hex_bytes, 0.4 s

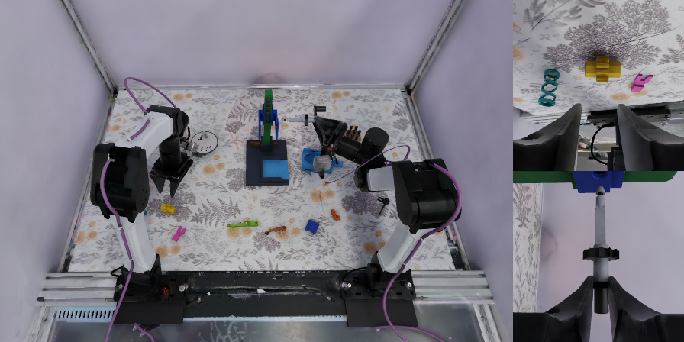R 174 765 619, -86 1 52, -1 -100 0, 16. L -266 874 458, -11 97 -20, 94 3 -35, 36. Camera 958, 0 86 51, 100 0 0

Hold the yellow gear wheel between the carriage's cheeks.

800800800800800800FF07FF7EC8018127FC804959
